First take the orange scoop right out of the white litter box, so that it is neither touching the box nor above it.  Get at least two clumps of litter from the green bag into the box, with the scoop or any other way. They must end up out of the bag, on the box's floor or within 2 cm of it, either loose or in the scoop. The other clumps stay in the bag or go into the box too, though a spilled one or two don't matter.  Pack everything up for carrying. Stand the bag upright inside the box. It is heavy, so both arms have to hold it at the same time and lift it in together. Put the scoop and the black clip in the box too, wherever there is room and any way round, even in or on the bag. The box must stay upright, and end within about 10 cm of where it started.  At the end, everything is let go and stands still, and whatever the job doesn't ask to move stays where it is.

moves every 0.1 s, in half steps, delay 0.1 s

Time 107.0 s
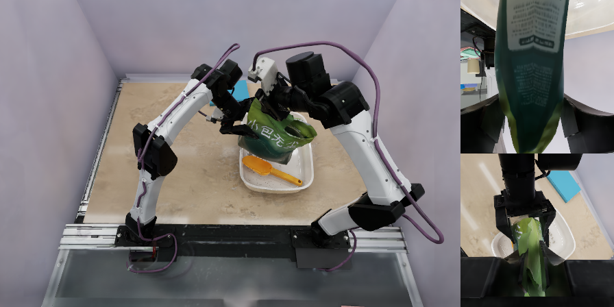C561 R523639366443560557555476580015 L524670368562577482538491592073

R496448528528496511490 L539470542502494476490
R496448528526496512490 L538470540502494476490
R494448527526494512490 L534470539499492477490
R490448526526494512490 L531470536499492477490
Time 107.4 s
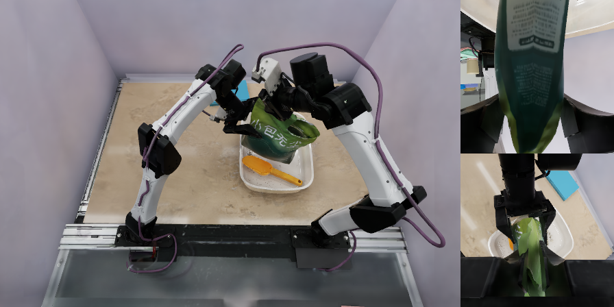C561 R525640367444560557555475579015 L526671369562576481539490592073

R484446523526494512490 L527468535499492477490
R482444523526494512490 L523466534501492478490
R482442523526494512490 L523464534501492478490
R482442523526494512490 L523466534501492478490
R482442523526494512490 L523466534501492478490
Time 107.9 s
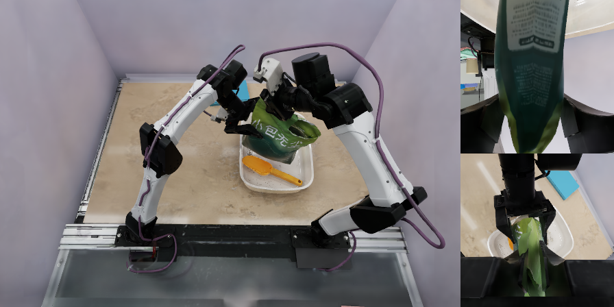C561 R526640368444560557555476580015 L527672370562576481539490592073

R481444520526494512490 L520466529499494479490
R479446518523496514490 L517468525498494481490
R478448513521496515490 L516472518496494483490
R477452511517496514490 L513476513493494484490
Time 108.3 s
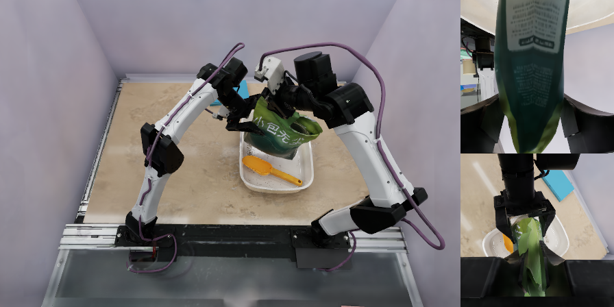C561 R527639369445559559555472579015 L529670372565575484538487592073

R475454511517496514490 L511478513493494484490
R474456512517494514490 L511480513495494486490
R473456512517494514490 L509482512495494486490
R473456512515494514490 L509482512495494488490
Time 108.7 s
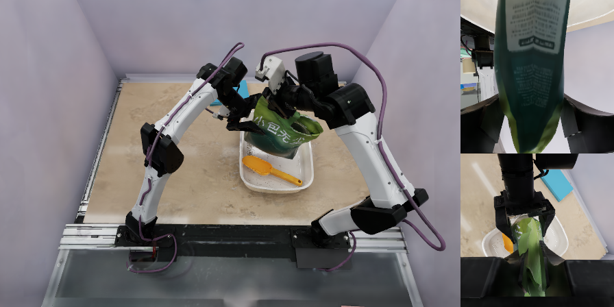C561 R527639369445558560555472578015 L529670372566574484538486591073

R473456512515494514490 L509482512495494488490
R472460516516494512490 L511484515493494486490
R471462520514496511490 L512488519493494486490
R469472534511496507490 L514494528490496481490
R467480546508496502490 L518502537487496476490
R468496556504496499490 L523518542483498475490
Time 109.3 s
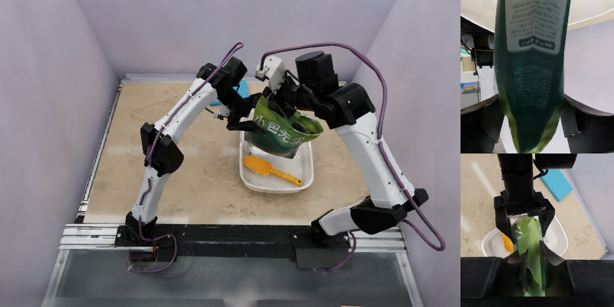C561 R527638369445558560555472578015 L529669373567572483538486591073

R469512561502498499490 L524534545483498477490
R475524554501496502490 L524548537483498484490
R477530546502496509490 L522552530482496488490
R478536542501494513490 L516558526483496492490
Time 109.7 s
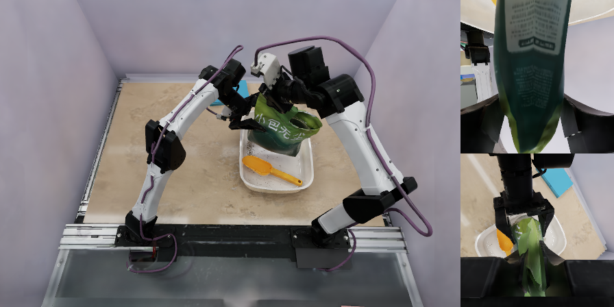C561 R527643376449563558555472579015 L531674377572567479538488592073

R478540542501494515490 L514564526482496496490
R479536538503494515490 L515560522484496496490
R480534532502494517490 L514558518484496496490
R481530530504494517490 L513556513484496498490
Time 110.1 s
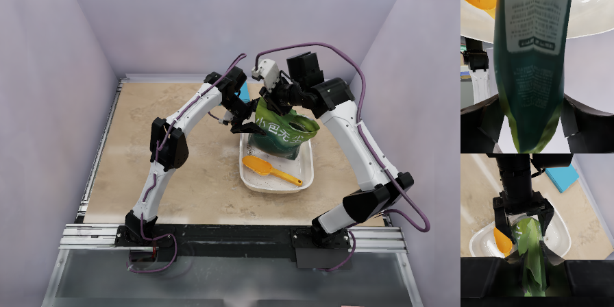C561 R529652380450566556556476579015 L532683380571566476538493592073

R481526526504494519490 L514552511484498498490
R478508522506494518490 L512534509486498497490
R479500510509492523490 L508526502489498502490
R482490500512492526490 L503518495495498505490
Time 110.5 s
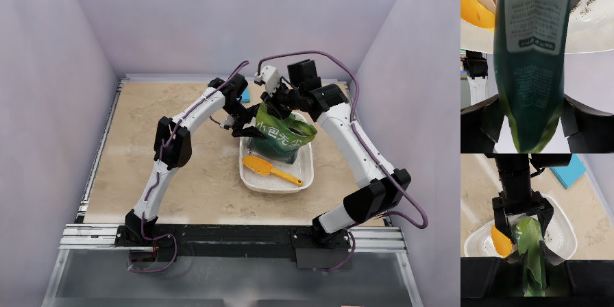C561 R531662383449567554558480579015 L533693382570567474538498593073

R481486495514492528490 L500514492494496507490
R481488493512492527490 L498516489495496511490
R478496497509490525490 L495524488496496516490
R476502496505488524490 L492532490495494519490
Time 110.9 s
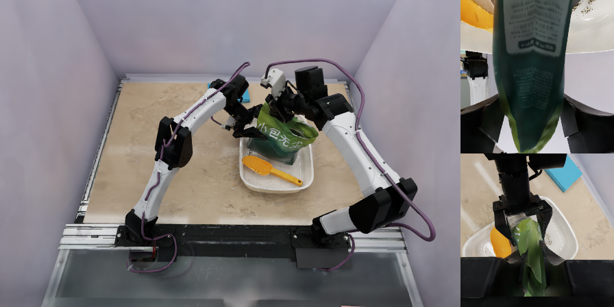C561 R533663382446561558560480577015 L534694382570566473538497592073

R474504496502488519490 L490534489497494520490
R477508495500488516490 L488538489496496524490
R479514491500490516490 L486544489498496526490
R479514491498490516490 L486544489498496526490
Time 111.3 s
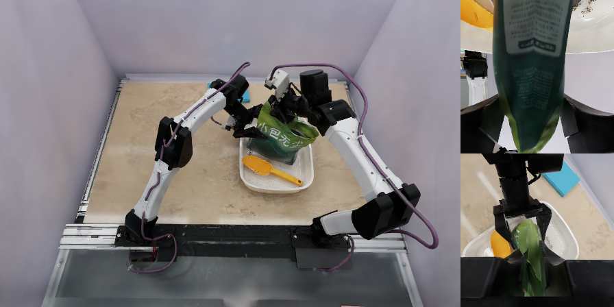C561 R533663382442555560561481577015 L535694382570566473538498593073

R479516491497490514490 L484546490498496526490
R479518493493490511490 L484546490496494526490
R479518493493488511490 L484546490496494526490
R479518493492490508490 L484546490496496526490
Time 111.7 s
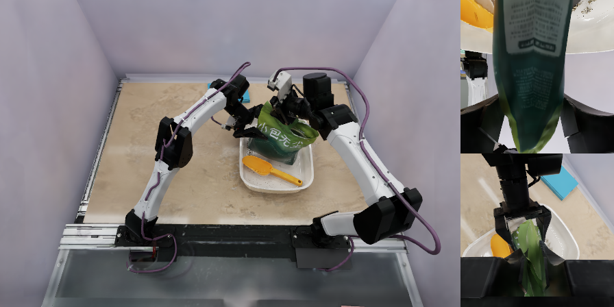C561 R533662382440551561562482576014 L535694382570566473538498593073

R478518491492490508490 L484546490496496526490
R478518491492490506490 L484546490498496524490
R478518491492490506490 L484546490496496524490
R479518491492490506490 L484544490496496524490
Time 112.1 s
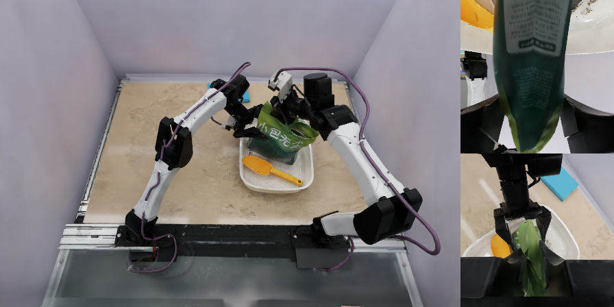C561 R533662382439551561562482577015 L535694382570567473538498593073

R481516492491490504490 L484544490497496522490
R484516490491492504490 L486542490497496522490
R484514488491492504490 L486542489497498520490
R486514489491492504490 L486540489497498520490
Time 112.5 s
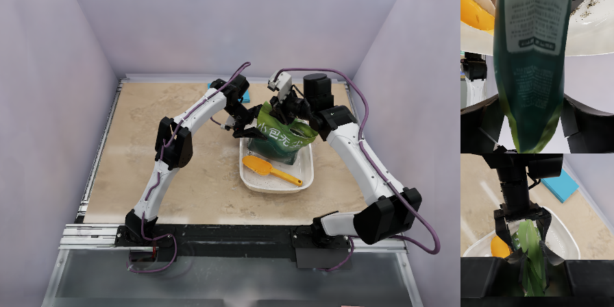C561 R532663382438550561561482577014 L534694382569568474537498593073

R486514489493492504540 L488534491497498522516
R486514489492492506540 L487528493498498524516
R488512491496492507540 L489522493498498524515
R510510511505504497510 L487520485492500525500
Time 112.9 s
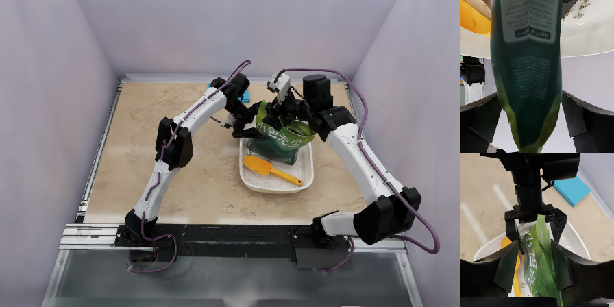C561 R529663379431548554557490582053 L534693384568570479536494593087

R523506516508510492506 L479538475484500525500
R529498517507512489500 L473546475480500524500
R540484514507512487500 L458546478481500520500
R549468509506512485500 L446544483481500518500
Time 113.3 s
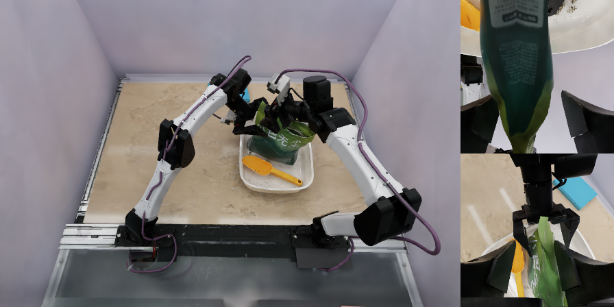C561 R527663378428546551555493583061 L535691385567572480536492593089

R562452506506514483500 L436542485482500516500
R569438504509516479500 L423530494487500513500
R581438507509518478500 L407512495490500514500
R587446504510516476500 L402496489497502514500
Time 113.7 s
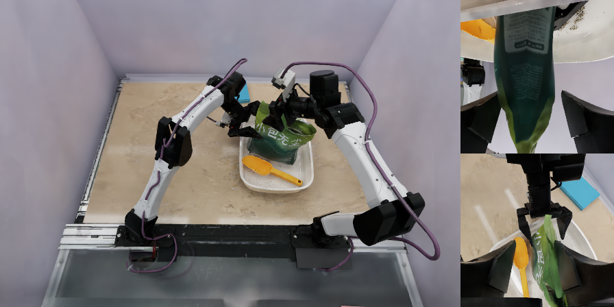C561 R529656375426546548553497585061 L529696386565572477534499594089

R605452508512518476500 L383490481501504521500
R615460511512518474500 L369492471503504530500
R615468509512516474500 L363492464506506536500
R611470508514514475500 L358496456504508542500
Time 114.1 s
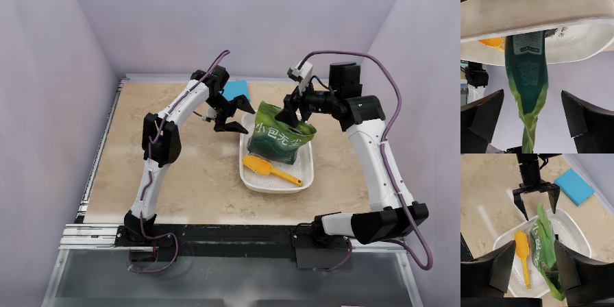C561 R537649372426546549555499584061 L517693390564575484531494595089

R594482510514512475500 L382504452499510539500
R581492513512510474500 L404514447492510535500
R561504519510510474500 L435524444485510529500
R552508524510512474500 L454528442480510524500
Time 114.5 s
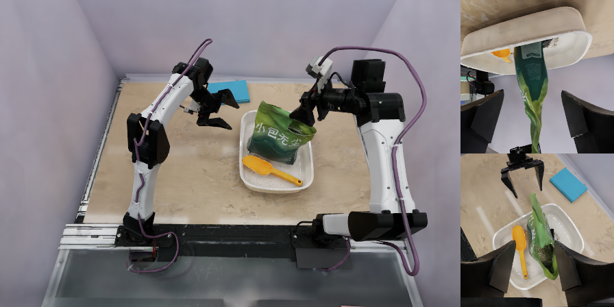C561 R546642369426545550555498583061 L501688392555583494531487594089

R548512530510514474500 L466524443481510520500
R548512534511514472500 L472522444479508518500
R549512536513516472500 L474520447480508516500
R549510536513516472500 L474520447480506516500
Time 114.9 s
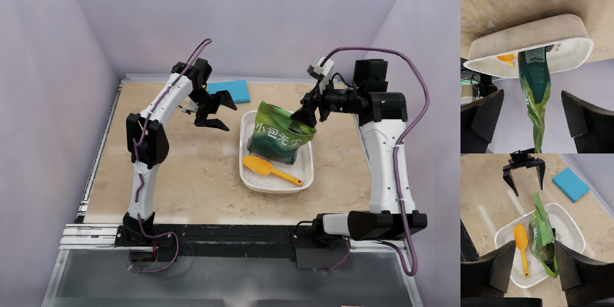C561 R546642368425545549554499584061 L499689391552585493532488594089

R547512536510516474500 L475516451480506514500
R544510531510516476500 L481508460483504510500
R536512523507516479500 L486500470488502507500
R529514515504514484500 L492498480491500504500
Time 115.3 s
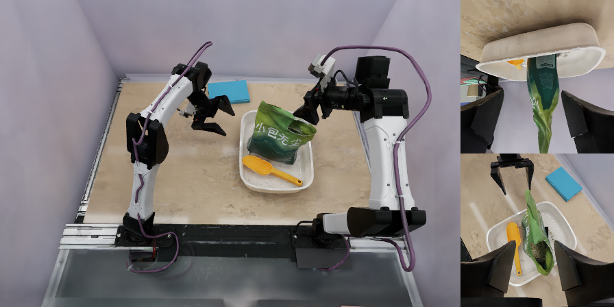C561 R549642371428547552555492583061 L497692387548587487535495594089

R522512509501512488500 L495496486
R517508506500510492500 L497498493
R510506502499506496500
R504504501 L502504500
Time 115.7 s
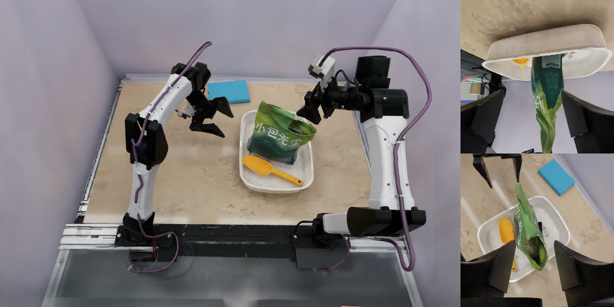C561 R552643373433550555557488581061 L496691385547587484535498594089

R500502498 L503504503
L503502505
L503502503
L503502505
L503502503
R497500497 L503502505
L503502503
L501502502
L501502502
L501502504
L503502503
L503502503
L503502503
hold
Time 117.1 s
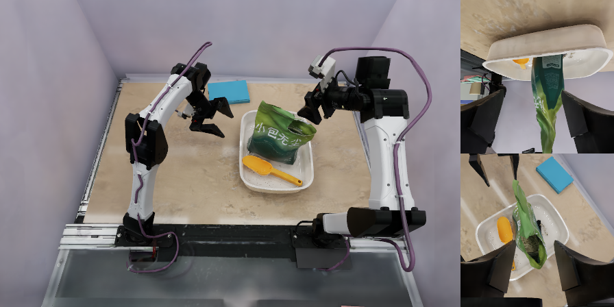C561 R553644373435551556558487580061 L496691385546587484535498594089

hold
hold
hold
hold
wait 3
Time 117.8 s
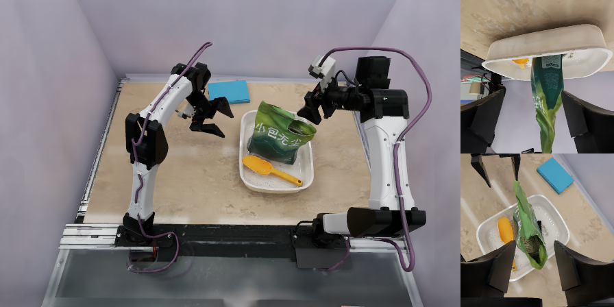C561 R553644373434551556558488580061 L496692385547587484535498594089

hold
hold
hold
hold
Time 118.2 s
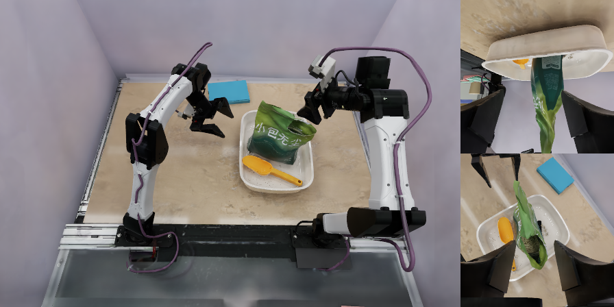C561 R553644373434551556558488580061 L496692385547587484535499594089

done
